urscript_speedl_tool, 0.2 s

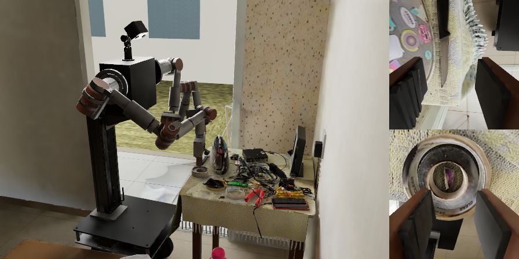R 25 800 1687, -1 100 0, -15 -1 -99, 30. L 39 729 1945, 14 98 -15, -93 18 33, 36. Camera 876, 0 34 94, 100 0 0

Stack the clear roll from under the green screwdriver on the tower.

speedl(in_tool([-0.001, 0.029, -0.107, 0.01, 0.01, 0.00]), a=5) # right
rq_move(149) # right
speedl(in_tool([0.000, 0.000, 0.000, 0.00, 0.00, 0.00]), a=5) # left
rq_move(130) # left
